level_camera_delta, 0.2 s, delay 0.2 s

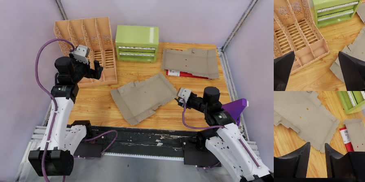R 214 729 390, -70 38 60, 41 -47 78, 32. L -216 623 512, 34 26 90, 93 0 -36, 90. Camera 895, 0 87 50, 100 0 0

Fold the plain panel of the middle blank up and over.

R466540480522469470499
